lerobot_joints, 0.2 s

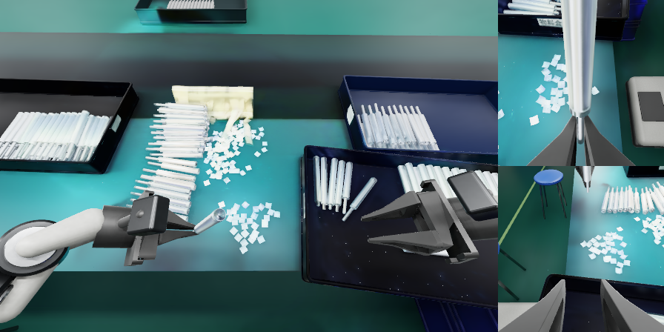R joints -34 48 -45 -100 34 3 -56, 457 -25 176, -1 91 -42, 100 0 -2, 30. L joints -31 60 -38 -73 30 -25 -73, 470 263 127, 8 -81 -58, -99 -3 -9, 6. Camera 379 168 488, 52 -2 -85, -2 -100 1
{"right_j1.pos": -34.0, "right_j2.pos": 48.4, "right_j3.pos": -44.9, "right_j4.pos": -99.9, "right_j5.pos": 33.8, "right_j6.pos": 3.1, "right_j7.pos": -56.0, "right_grip.pos": 33, "left_j1.pos": -31.3, "left_j2.pos": 60.1, "left_j3.pos": -37.7, "left_j4.pos": -73.0, "left_j5.pos": 30.3, "left_j6.pos": -25.5, "left_j7.pos": -72.7, "left_grip.pos": 7}

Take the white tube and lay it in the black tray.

{"right_j1.pos": -27.5, "right_j2.pos": 37.9, "right_j3.pos": -42.7, "right_j4.pos": -94.3, "right_j5.pos": 35.4, "right_j6.pos": -4.9, "right_j7.pos": -57.0, "right_grip.pos": 34, "left_j1.pos": -26.3, "left_j2.pos": 55.5, "left_j3.pos": -38.0, "left_j4.pos": -75.4, "left_j5.pos": 40.3, "left_j6.pos": -26.7, "left_j7.pos": -73.8, "left_grip.pos": 0}
